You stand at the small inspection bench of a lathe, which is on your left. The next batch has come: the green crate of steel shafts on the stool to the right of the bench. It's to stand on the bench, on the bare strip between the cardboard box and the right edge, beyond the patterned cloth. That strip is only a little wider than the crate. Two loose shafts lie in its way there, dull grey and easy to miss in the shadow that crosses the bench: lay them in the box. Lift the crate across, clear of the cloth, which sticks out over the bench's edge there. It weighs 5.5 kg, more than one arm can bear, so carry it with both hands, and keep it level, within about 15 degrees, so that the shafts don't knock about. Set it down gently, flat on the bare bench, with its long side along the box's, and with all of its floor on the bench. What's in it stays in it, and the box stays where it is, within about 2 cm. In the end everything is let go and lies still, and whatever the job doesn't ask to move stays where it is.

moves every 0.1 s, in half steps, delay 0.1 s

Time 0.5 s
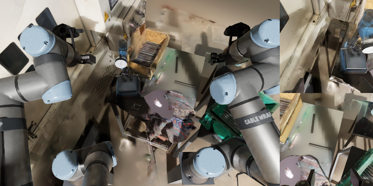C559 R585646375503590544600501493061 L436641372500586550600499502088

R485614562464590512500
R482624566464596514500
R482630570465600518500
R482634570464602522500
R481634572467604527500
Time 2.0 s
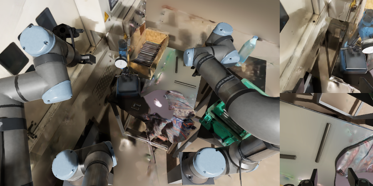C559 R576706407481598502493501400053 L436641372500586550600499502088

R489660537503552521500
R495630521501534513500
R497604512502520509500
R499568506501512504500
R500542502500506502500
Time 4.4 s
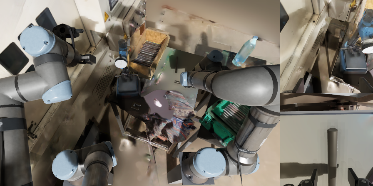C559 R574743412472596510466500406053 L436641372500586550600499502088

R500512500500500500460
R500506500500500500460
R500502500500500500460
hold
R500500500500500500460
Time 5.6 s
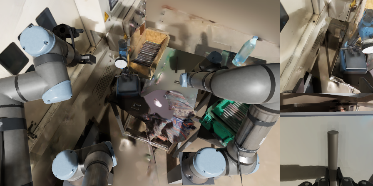C559 R574746412472596509467499406014 L436641372500586550600499502088

R513388540502490500490
R515356549502486500490
R514330563502484500490
R510312572502480500490
R489316592502478500490
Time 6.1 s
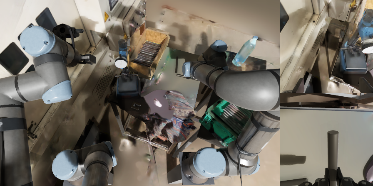C559 R576729418472596508472500404014 L436641372500586550600499502088

R467324607500474500490
R434356624500470500490
R406386636500468500490
R382426643500468500490
R365454647500468500490
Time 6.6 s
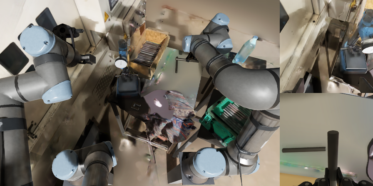C559 R570706435471596504485500401014 L436641372500586550600499502088

R354474649500468500490
R348486649500468500490
R345492651500468500490
R343496650500468500490
R343498650500468502490
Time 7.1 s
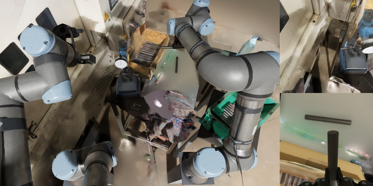C559 R549701458471596499502500400014 L436641372500586550600499502088

R344500648500468502490
R353516638501470502490
R361532630502472500490
R390576600502478500490
R419616573500484500490
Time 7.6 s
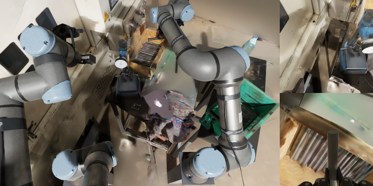C559 R527703480471596495518500402014 L436641372500586550600499502088

R449636543500490500490
R472644524
R485624513
R493606504
R496580501
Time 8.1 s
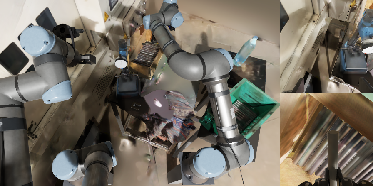C559 R519722487471596493523500403014 L436641372500586550600499502088

R498562500
R498542500
R498526500
R498514500
R498506500
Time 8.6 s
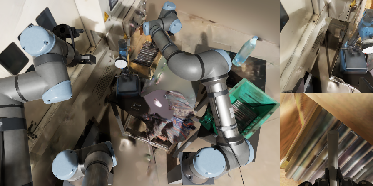C559 R519731487471596493523500403014 L436641372500586550600499502088

hold
hold
hold
hold
R500496500500500500515
R500496500500500500515
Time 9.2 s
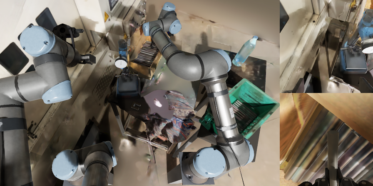C559 R518731487471596493523500403014 L436641372500586550600499502088

R500496500500500500515
R500496502500500500515
R500486502500500500512
R500476500
R500444500
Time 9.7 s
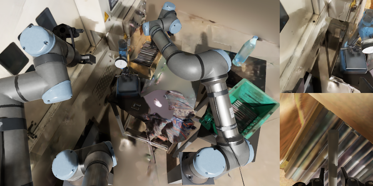C559 R518731487471596493523500403029 L436641372500586550600499502088

R500412500
R504368499500498500500
R507336496500494500500
R531344481500476500524
R553360465502458500524
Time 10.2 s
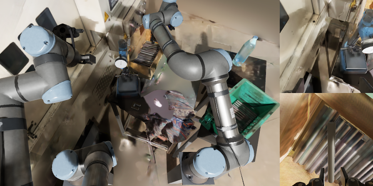C559 R518717487471596492525499403029 L436641372500586550600499502088

R585404444502434500524
R607442429502414500524
R624470418500400500512
R634490412500392500500
R639500407500388500500
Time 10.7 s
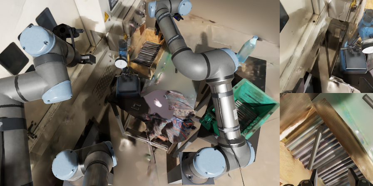C559 R531703479476596484556500417053 L436641372500586550600499502088

R641506406500388500500
R641530408500390500500
R638552409500396500500
R622596420498414500500
R607632431498432500500
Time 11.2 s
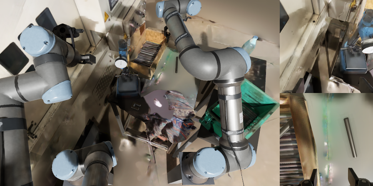C559 R551706465489596473592500461053 L436641372500586550600499502088

R581648445498454500500
R561654459500472500500
R542628471500484500500
R529602482500492500500
R517566488
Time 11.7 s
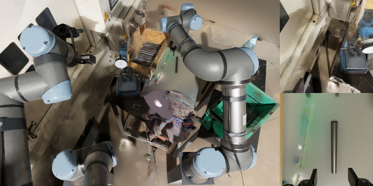C559 R562725458496595471599500484053 L436641372500586550600499502088

R512542493
R507526496
R505516497
R502510499
R502506499
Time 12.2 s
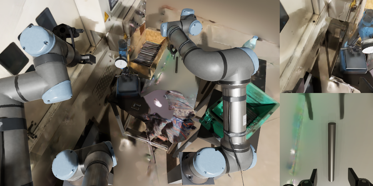C559 R564732457496596471599500486053 L436641372500586550600499502088

R502504499
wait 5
R498506500
R498514500
R498538500
R498558500
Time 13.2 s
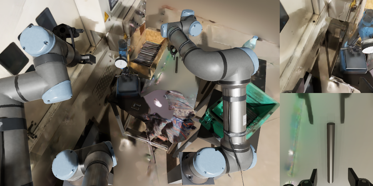C559 R565734456496595471599500486053 L436641372500586550600499502088

R499566498
R499566498
R499556498
R498546500
R498532500
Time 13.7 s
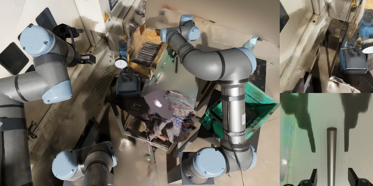C559 R565742456496595471599500486053 L436641372500586550600499502088

R498520500
R498512500500502500460
R498506500500502500460
R498504500500502500460
hold
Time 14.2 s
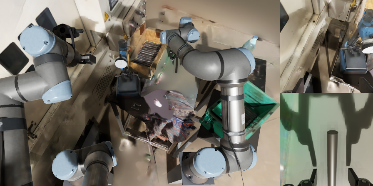C559 R565745456496595471599500486047 L436641372500586550600499502088

R500502500500500500460
R500500500500500500474
R500500500500500500486
R500500500500500500486
R500490500500500500486
R500480500500502500490
R500450502500508500490
R500422502500514500490
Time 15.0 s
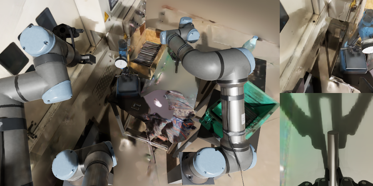C559 R564745456496595471599500485014 L436641372500586550600499502088

R501378506502522500490
R501344506502528500490
R494320509502538500490
R483304512502546500490
R456312521502558500490
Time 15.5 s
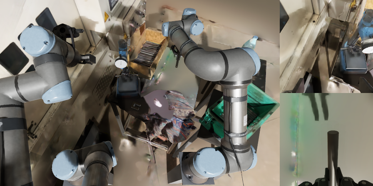C559 R564731456493595471597500475014 L436641372500586550600499502088

R431322531502568500490
R398360542502578500490
R371392550500584500490
R351428557500588500490
R340456561500588500490
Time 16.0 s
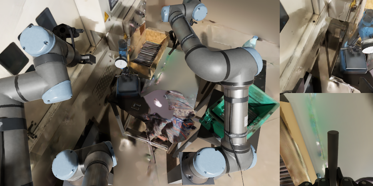C559 R555706461484596475583500444014 L436641372500586550600499502088

R331478565500588502490
R326488566500588502490
R335508564500584502490
R344526560500580500490
R378572547500562500490
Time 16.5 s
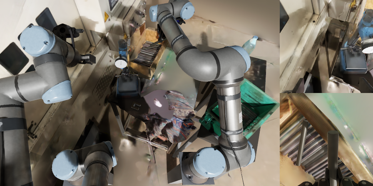C559 R528702471474596486546499411014 L436641372500586550600499502088

R410610534502546500490
R444632522502528500490
R469642511500516500490
R485622505500508500490
R493602503
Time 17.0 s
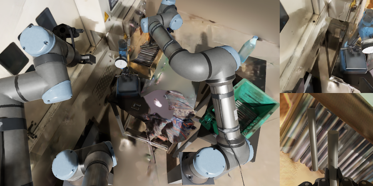C559 R515718476472596493524500403014 L436641372500586550600499502088

R498578501
R500560500
R500540500
R500524500
R500512500
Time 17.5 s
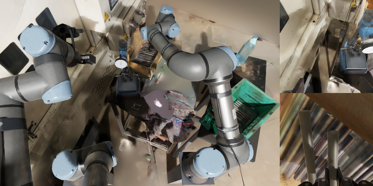C559 R514729476471596493523500403014 L436641372500586550600499502088

R500506500
hold
hold
hold
hold
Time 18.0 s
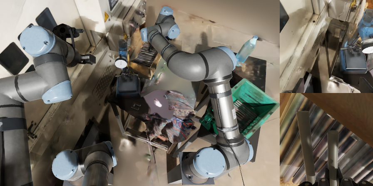C559 R514731476471596493523500403014 L436641372500586550600499502088

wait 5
R500496502500500500515
R500496502500500500515
R500496502500500500515
R500498500500500500515
R500488500500500500512
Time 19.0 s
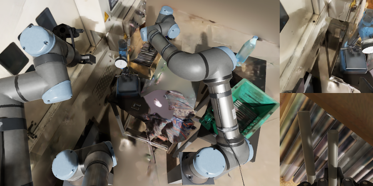C559 R514730476472596493523500403017 L436641372500586550600499502088

R500480498
R500446500
R500414500
R505372497
R510340494502498500500
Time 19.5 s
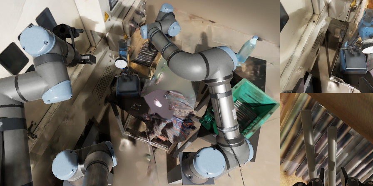C559 R514725476472596493523499403029 L436641372500586550600499502088

R539346474503488497532
R568360456503478495532
R609404431504464491532
R640440410505454487532
R665472393506446485520 L511504498498498501474
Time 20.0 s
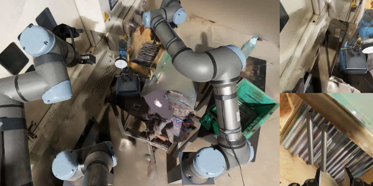C559 R519705473473596492529500404041 L436641372500586550600499502088

R677492383508442483505 L521508497498498501474
R685500379508440483500 L552522490494494501474
R687506378510440484500 L579532486492492500490
R689508376512440484500 L622550477485486501484
R689508376512438484500 L655564471482482500500
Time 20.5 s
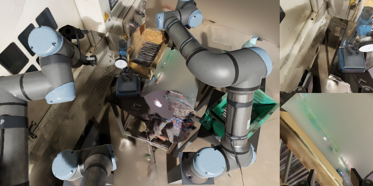C559 R544702457484598490555500416061 L439642371499587549600500504064

R689508376513438487500 L683576465478480499500
R689508376513438487500 L702580461478478499500
R689510376515438487500 L711582457476476498500
R689510376515438489500 L718586455476476498500
R689510376517438490500 L721586453476476496500
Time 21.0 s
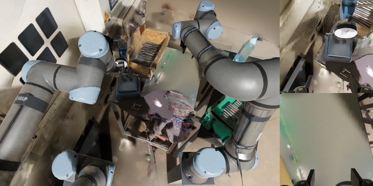C559 R573703439494600493579500438061 L465653367495592539599499513062

R689510376517438490500 L721588453476476496500
R689510378518440492500 L721588453477476495500
R687510378518440492500 L721588453477476495500
R687508378518440494500 L723588454475476494500
R687508376518438494500 L723590454475476492500
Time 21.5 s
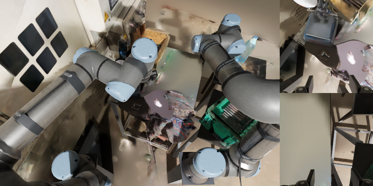C559 R601704421500600501594501466061 L498666360493596526597500526062

R687508376519438496500 L723590454475474492500
R685508375519438498500 L723590454475474492500
R685510375521438499500 L723590454476474490500
R685510377520438501500 L723590454476476490500
R683510377520438501500 L723590454476476490500
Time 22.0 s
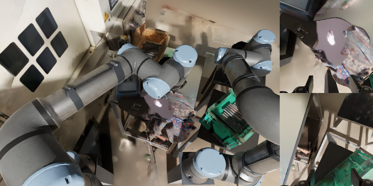C559 R633705401499599512600501501061 L534680353495599511592500539062

R683508377520438503500 L723590454476476488500
R683508377519438505500 L723590454476476488500
R684510375519438505500 L723590454476476488500
R683508379519440507500 L720588455478476487500
R678508380517442506500 L718588457478476487500
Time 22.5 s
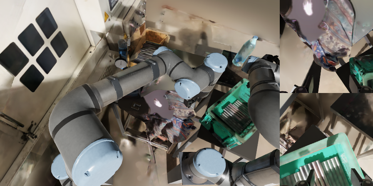C559 R660706383492597521594501534061 L568693347501600498586500551062

R661508392515448508500 L696580460480478487500
R644508402513452507500 L677572464482480488500
R610508423511464507500 L636556470488484491500
R584506442509472506500 L604542479491488494500
R552506463505482503500 L567528487495492497500
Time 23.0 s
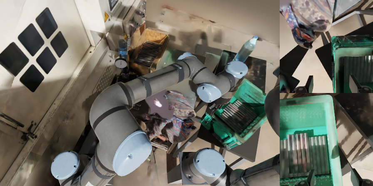C559 R684707368482595525582500557061 L596705341508599489580500560062

R530504478503490503500 L539516491497496497500
R515504487 L522508495
R508504494 L511504496
R503504497 L507502497
hold
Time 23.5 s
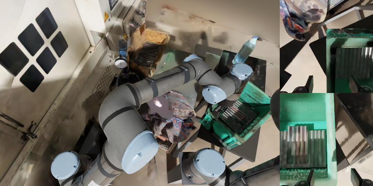C559 R689707364480595526579500562061 L602707340509599488579500562062

hold
hold
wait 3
R497508503 L500508500
R497516505 L500518498
R492540515 L503544497
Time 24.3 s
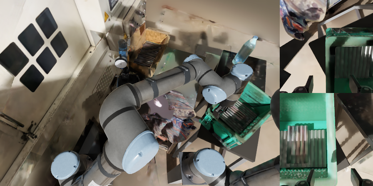C559 R689708364479594526579500562061 L603707340510599488579500562062

R487562522 L506568493
R484576525 L508582492
R482582525 L509588490
R485572521 L507578489
R488560518 L504564491
